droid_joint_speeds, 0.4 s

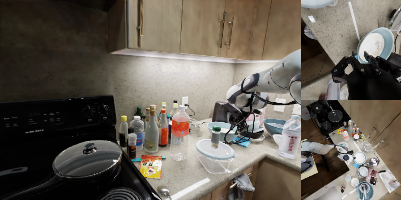R joints -14 62 -25 -62 36 133 59, 738 -391 117, 27 -5 -96, 94 -23 27, 43. Camera 172 475 490, 89 -42 -20, -42 -91 2

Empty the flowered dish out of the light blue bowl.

[-0.03, 0.12, 0.00, 0.14, 0.00, -0.02, 0.03, 0.50]
